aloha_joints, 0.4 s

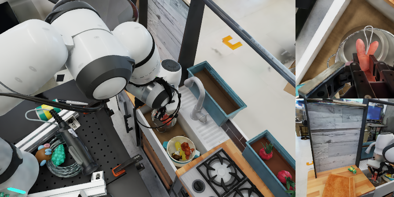R joints -1 66 6 -99 -22 159 75, 562 71 88, -8 -3 -100, 79 61 -8, 22. Camera 271 -357 1080, 24 47 -85, 89 -46 0
[-0.021, 1.152, 0.112, -1.721, -0.391, 2.773, 1.313, 0.24]

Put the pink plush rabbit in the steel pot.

[0.008, 1.276, 0.083, -1.608, -0.405, 2.821, 1.329, 0.00]
